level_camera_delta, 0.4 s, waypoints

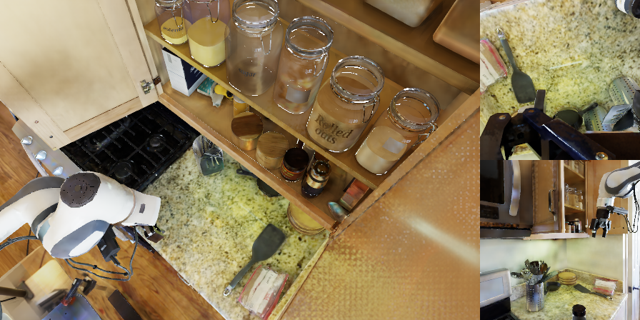R -235 881 263, 15 98 12, -58 -1 82, 88. Camera 1361, 1 89 46, 100 -1 0

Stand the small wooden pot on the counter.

R618437619526497463499
